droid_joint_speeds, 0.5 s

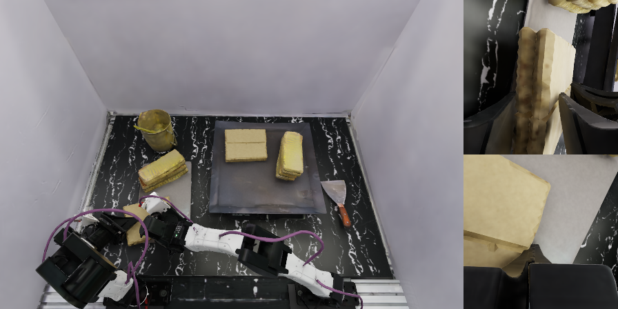R joints 74 143 112 -20 43 13, 266 218 26, 78 26 -57, 52 -77 37, 0. L joints 56 86 22 -9 65 -3, 225 361 40, 83 -40 -39, 22 -40 89, 44. Camera -82 31 985, 53 -2 -85, 0 -100 3

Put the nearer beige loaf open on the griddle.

[0.00, 0.00, 0.00, 0.00, 0.00, 0.00, 1.00, 0.01, 0.02, 0.01, 0.00, 0.01, 0.03, 0.62]
